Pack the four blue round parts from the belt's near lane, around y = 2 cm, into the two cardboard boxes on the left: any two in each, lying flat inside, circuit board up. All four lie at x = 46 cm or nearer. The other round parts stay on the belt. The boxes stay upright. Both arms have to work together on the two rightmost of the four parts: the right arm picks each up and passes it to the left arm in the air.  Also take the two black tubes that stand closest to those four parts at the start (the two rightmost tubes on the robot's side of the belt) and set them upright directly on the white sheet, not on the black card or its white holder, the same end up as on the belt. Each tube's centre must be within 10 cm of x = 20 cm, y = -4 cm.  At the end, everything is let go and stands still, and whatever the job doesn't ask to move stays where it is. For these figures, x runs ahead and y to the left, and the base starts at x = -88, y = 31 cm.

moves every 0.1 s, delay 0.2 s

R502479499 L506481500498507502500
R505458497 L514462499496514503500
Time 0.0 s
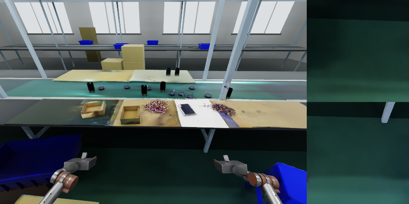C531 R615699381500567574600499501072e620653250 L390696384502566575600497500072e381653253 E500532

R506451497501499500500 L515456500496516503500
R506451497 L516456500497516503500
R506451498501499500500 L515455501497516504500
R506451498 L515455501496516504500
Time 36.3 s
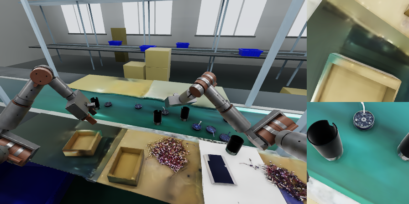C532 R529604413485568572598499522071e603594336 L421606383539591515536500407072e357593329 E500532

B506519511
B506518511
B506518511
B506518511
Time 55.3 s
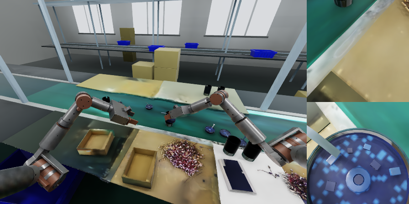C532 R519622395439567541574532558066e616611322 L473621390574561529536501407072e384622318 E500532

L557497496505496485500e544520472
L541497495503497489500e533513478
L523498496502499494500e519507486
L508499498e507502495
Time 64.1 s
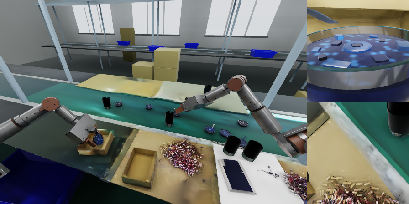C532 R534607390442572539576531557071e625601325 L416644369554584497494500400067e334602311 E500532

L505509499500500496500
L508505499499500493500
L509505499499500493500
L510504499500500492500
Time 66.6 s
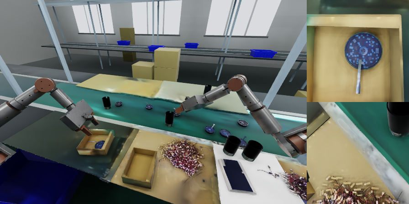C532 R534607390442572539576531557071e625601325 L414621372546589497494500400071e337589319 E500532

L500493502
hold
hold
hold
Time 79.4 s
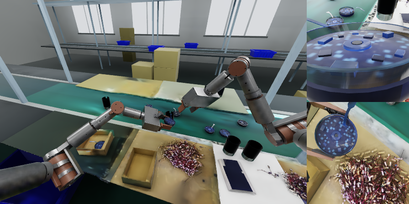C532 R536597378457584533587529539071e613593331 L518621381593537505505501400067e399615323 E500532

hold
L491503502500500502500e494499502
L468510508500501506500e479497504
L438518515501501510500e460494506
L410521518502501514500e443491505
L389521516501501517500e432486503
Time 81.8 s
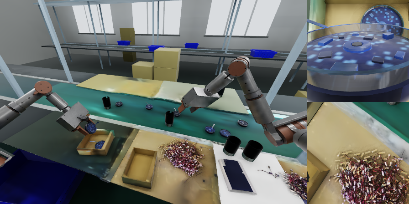C532 R536597378457584533587529539071e613593331 L404631378554584496494500400067e334594315 E500532

L500513499
L500514500
L500513500
L500513499
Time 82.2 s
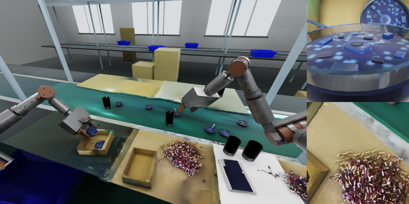C532 R536597378457584533587529539071e613593331 L405637378554584496493500400067e334597314 E500532

L500513500500500499500
L500513500
L500513499
L500513499500500499500
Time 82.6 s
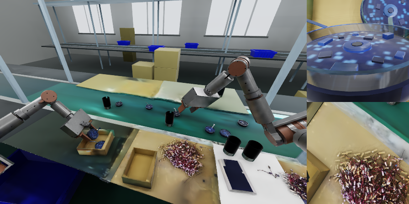C532 R536597378457584533587529539071e613593331 L405643378554584496493500400067e335599313 E500532

L503511500500500496500
L506509499500500494500
L508506499499499492500
L508504499499499491500
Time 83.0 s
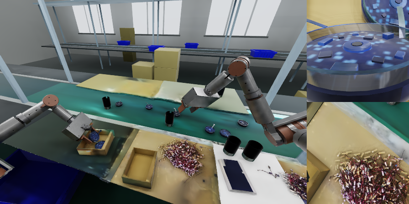C532 R536597378457584533587529539071e613593331 L406648378557582496493500400067e335603311 E500532

L506507499500500496500
L503509500
L499509500500500506500
L496509500500500511500
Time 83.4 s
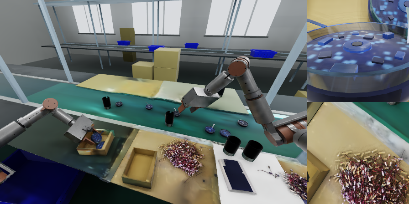C532 R536597378457584533587529539071e613593331 L409650378565576496494500400067e335606310 E500532

L499504500501501507514
L500501500500500501505
hold
hold
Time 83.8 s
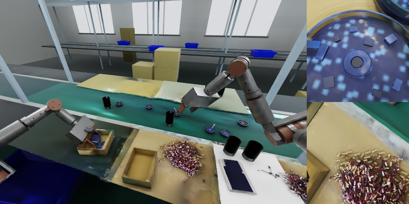C532 R536597378457584533587529539071e613593331 L408653379557582497494501400070e336605311 E500532

hold
hold
L500488500499501501500
L500476500498502501500
L501460500500501500500
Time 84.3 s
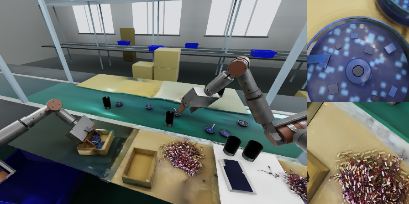C532 R536597378457584533587529539071e613593331 L407653378557582496494499400071e336604311 E500532

L501448500503499501500
L503446496503499505500
L506447492502500509500
L508446492502500510500
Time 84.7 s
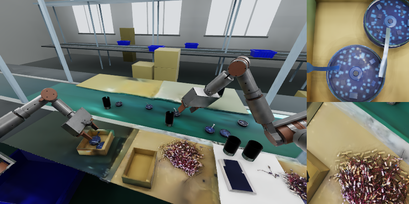C532 R535597378457584533587529539071e613593331 L408636377554584496494499400071e336597315 E500532

L508446492501500510500
L505468496501501506500
L502491501
hold
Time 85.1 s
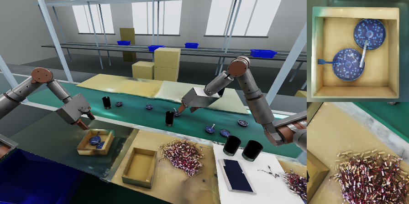C532 R536597378457584533587529539071e613593331 L411614374542591497494499400071e338584321 E500532

hold
hold
R517515514499506499500e510505497
R565555547497519495500e538521485
R626597568497531489500e566533470
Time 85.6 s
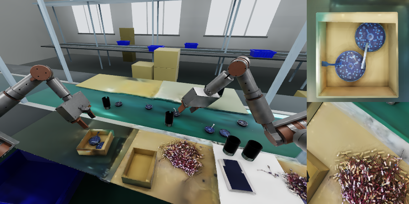C532 R537598379458584534588529538071e616594330 L411613373542591497494500400071e339583322 E500532

R589567539498520491500e544521478
R606567525498519487500e545515473
R651582528500524481500e560515462
R597552507498514488500e537509475
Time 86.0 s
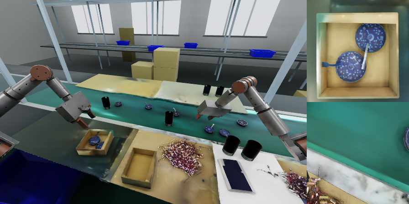C532 R577628400482589542598517505071e634603321 L411613373542591497494500400071e339583322 E500532

R549524499499506493500e518503487
R528512501500504496500e509501493
R508504498
hold
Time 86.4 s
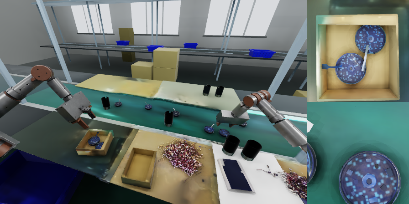C532 R614648405505590543599501486071e648606312 L412613373542591497493500400071e339583322 E500532

hold
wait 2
R501505503501499500500
R501510506502499501500
R501509503
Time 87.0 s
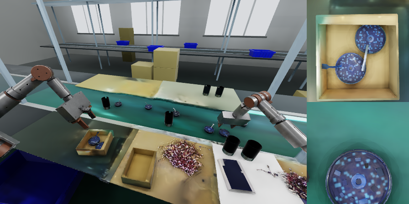C532 R615649405506590543599500486071e649607311 L412613373542591497493500400071e339583322 E500532

R501510502501499500500
R501512504502499501500
R501510502
R501509499
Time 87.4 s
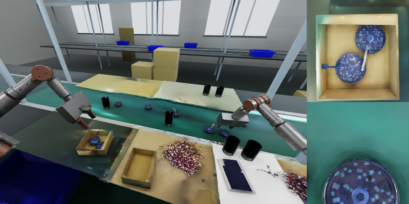C532 R615653407504589545599502487071e649609309 L412613373542591497493500400071e339583322 E500532

R500510498
R499509493499500499500
R498506489498501499500
R498504489498501498500
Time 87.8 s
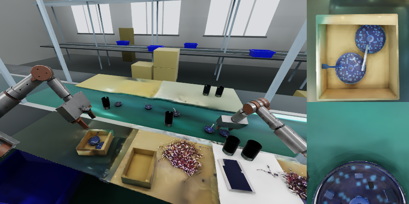C532 R615657406504589546599502487071e650611308 L412613373542591497493500400071e339583322 E500532

R499503489497501498500
R499502492
R499501496
R500500498500501500495
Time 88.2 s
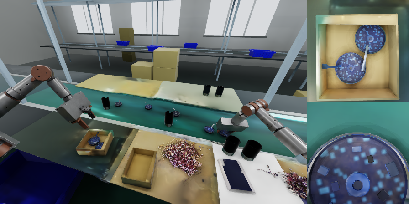C532 R615659402507590542599500485071e650611307 L412613373542591497493500400071e339583322 E500532

R500500499500501499495
R500500500500500499493
R500500500500500500493
R500500500500500500493
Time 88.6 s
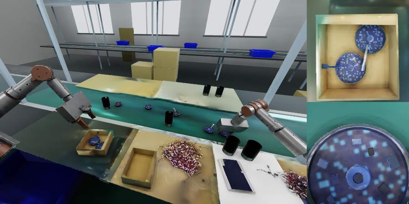C532 R615659401508590542599499485067e650611307 L412613373542591497493500400071e339583322 E500532

R500500500500500500495
R500500500500500500495
R500480500500500500507
R499460500
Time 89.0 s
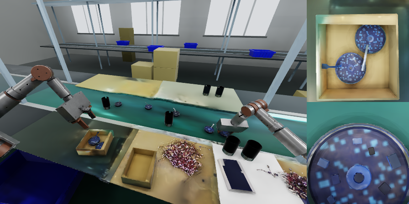C532 R615659401508590542599499485065e650611307 L412613373542591497493500400071e339583322 E500532

R494453500
R489455497
R485456496
R483457495
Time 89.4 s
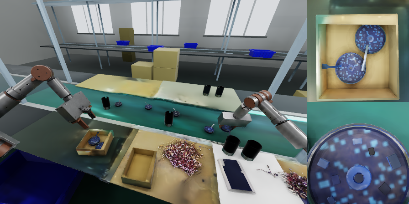C532 R613644400508591541599498484066e649606311 L412613373542591497493500400071e339583322 E500532

R482457495
R482457495
R489475498
R496493501
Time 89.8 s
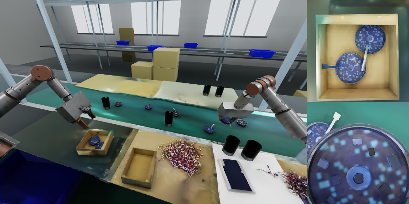C532 R606626397508591541599498484066e646599317 L412613373542591497493500400071e339583322 E500532

hold
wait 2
R493502500499499501500e497500502
R472508499498499503500e486501507
R444514496496499506500e470503513
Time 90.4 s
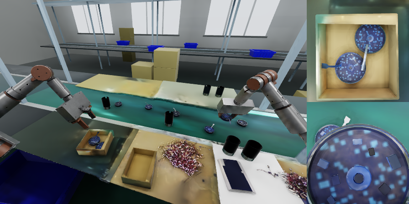C532 R604622397507591542599499485066e643597320 L412613373542591497493500400071e339583322 E500532

R418518491494498507500e455502518
R398518484493497506500e442498520
R385515475493496505500e432493520
R378511465494496503500e424487516
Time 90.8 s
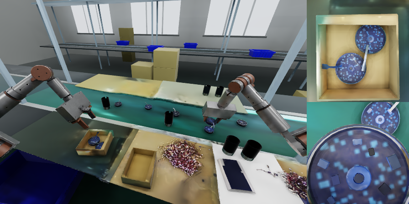C532 R576629394499594535599506485066e628597325 L412613373542591497493500400071e339583322 E500532

R380508455496496500500e419481511
R387504448498497498500e418476504
R399501445501497496500e420472497
R413498445505497495500e425471490
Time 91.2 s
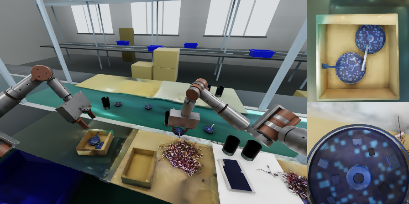C532 R526635377495596527599508488066e597592331 L412613373542591497493500400071e339583322 E500532

R429497450508499494500e433471484
R444497457509500495500e442473481
R457496466508499496500e455477481
R471496476507499497500e467483484
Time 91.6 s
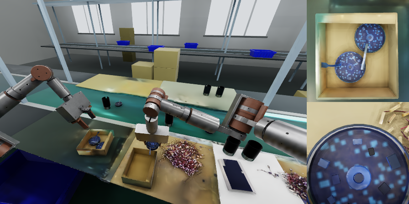C532 R491635355502594534599502489066e567580327 L412613373542591497493500400071e339583322 E500532

R484497486505500499500e482491490
R494498495e494496497
hold
hold
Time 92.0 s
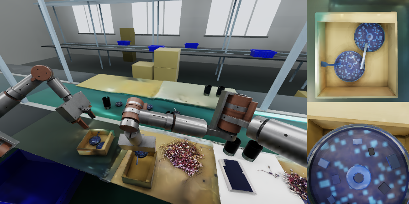C532 R480634347505591542599499489066e554574321 L412613373542591497493500400071e339583322 E500532

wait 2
R499506500500498500509
R499511500500497500500
R499513499500496500500
R499513499500496500500
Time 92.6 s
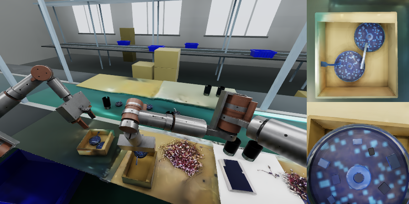C532 R480635347504590542600500490066e554575321 L412613373542591497493500400071e339583322 E500532

R499513499499497499500
R499513499499496499500
R500513499
R500513500
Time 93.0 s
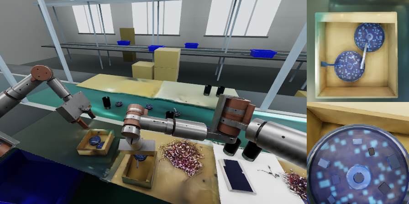C532 R479641346502591542600499496066e555578321 L412613373542591497493500400071e339583322 E500532

R500513501
R501513502
R501511503
R501510504
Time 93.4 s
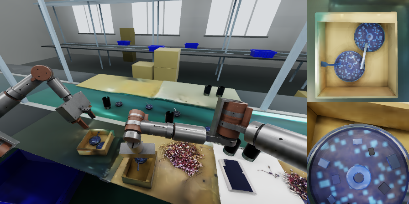C532 R479646347502591542600499498066e555581321 L412613373542591497493500400071e339583322 E500532

R501509505
R502509506
R501508504
R501507502
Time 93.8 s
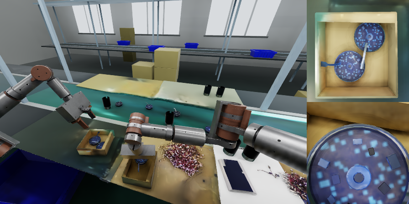C532 R479651348502591542600499498066e556583321 L412613373542591497493500400071e339583322 E500532

R501504501500500500514e501508499
R500501500500500500506e501506499
hold
hold
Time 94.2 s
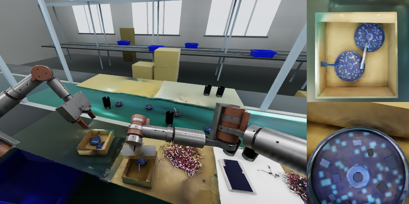C532 R480653350502591542600499498070e556585320 L412613373542591497493500400071e339583322 E500532

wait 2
R500489500
R500478500
R499467500
R500459500
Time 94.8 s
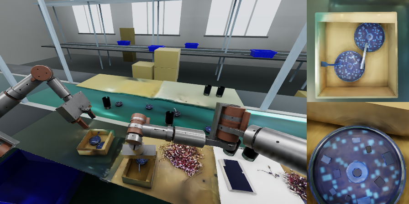C532 R480650349502591542600499497071e556584321 L412613373542591497493500400071e339583322 E500532

R499458493
R498459487
R499461482
R499463479
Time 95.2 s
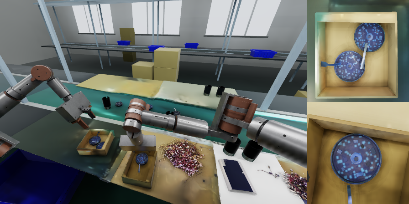C532 R480634347502591542600499498071e555575322 L412613373542591497493500400071e339583322 E500532

R498464478
R498463478
R498479488
R499495497
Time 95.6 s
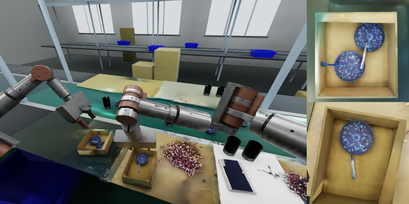C532 R480618338502591542600499497071e553567321 L412613373542591497493500400071e339583322 E500532

hold
hold
R502502506e504500503
R511509522500498499500e516499509
R524518542499497498500e531498518
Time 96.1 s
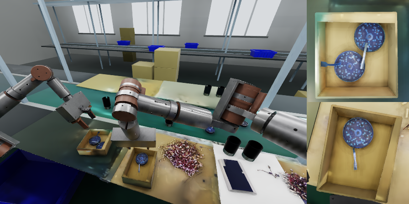C532 R479614336502591542600499498071e553565321 L412613373542591497493500400071e339583322 E500532

R540525560499497498500e546497523
R556530572499497498500e560496525
R572533579498497497500e570494523
R587533581498498498500e577493517
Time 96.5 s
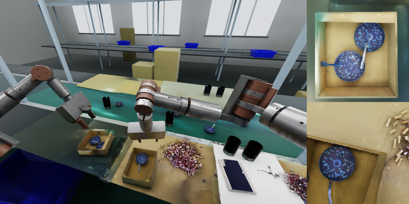C532 R492623356501591541600497504071e569564328 L412613373542591497493500400071e339583322 E500532

R602532579498500500500e584492511
R612530571e585491503
R618526561501503501500e582491494
R616521550502504502500e577492488
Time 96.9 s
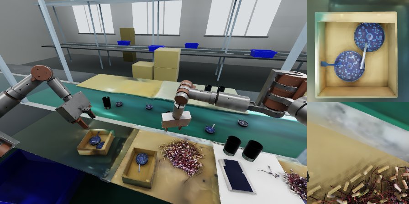C532 R530638389500593538600496509071e601561334 L412613373542591497493500400071e339583322 E500532

R609516537502504501500e566493483
R594512525503504501500e555495482
R572508515503504501500e540496484
R543504508501503501500e523497490
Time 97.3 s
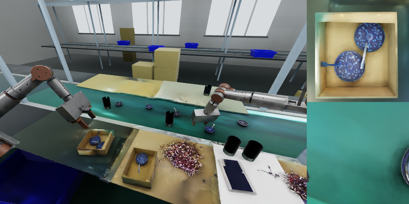C532 R577647409499591541600499505071e631558330 L412613373542591497493500400071e339583322 E500532

R516501502e508499496
R503500500
hold
hold
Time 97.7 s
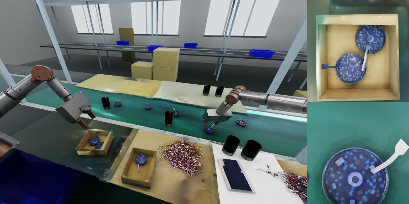C532 R592649412500591542600500502071e641558326 L412613373542591497493500400071e339583322 E500532

hold
R499505503501499500500
R499510506502499501500
R500510504
R500510503501499502500
R499512504
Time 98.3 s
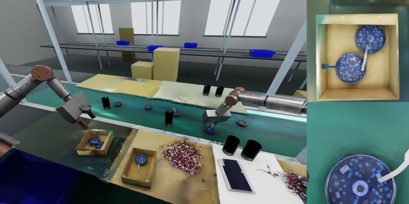C532 R592651413498590544600501503071e640559326 L412613373542591497493500400071e339583322 E500532

R501510503
R500509500500499501500
R500511498
R501509493499501499500
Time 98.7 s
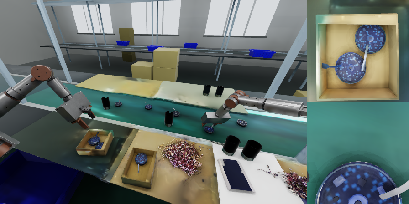C532 R591655415496589545600503504071e640562326 L412613373542591497493500400071e339583322 E500532

R500506490
R500504489499500498500
R501503488499501497500
R500501492
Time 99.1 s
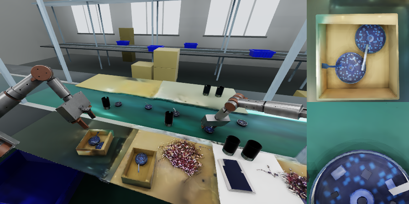C532 R591659412496590544600502504071e641563326 L412613373542591497493500400071e339583322 E500532

R500501496
R500500498499500500495
R500500499499500499495
R499500500500500500493
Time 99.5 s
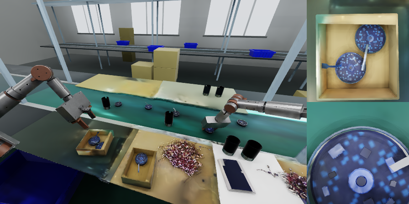C532 R591659409499590543600500503070e641562326 L412613373542591497493500400071e339583322 E500532

R499500500500500500493
R500500500500500500493
R500500500500500500495
R500500500500500500495
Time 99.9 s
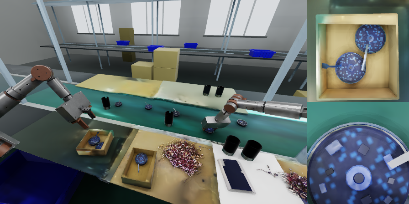C532 R591659409499590543600500503066e641562326 L412613373542591497493500400071e339583322 E500532

R500487500500500500507
R500475500
R500470501
R500470501
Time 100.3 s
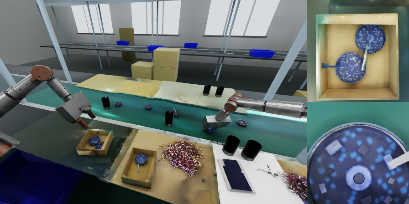C532 R592656409500591542600499503066e641560326 L412613373542591497493500400071e339583322 E500532

R500482501
R500495501
hold
hold
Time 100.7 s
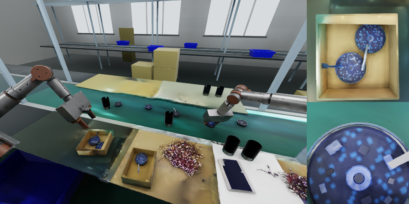C532 R591646409499590543600500503066e642555325 L412613373542591497493500400071e339583322 E500532

R492499499e496499502
R470496496500499501500e484499507
R441493491499498501500e468498514
R416489482498497501500e451497518
R397486471498496501500e438496518
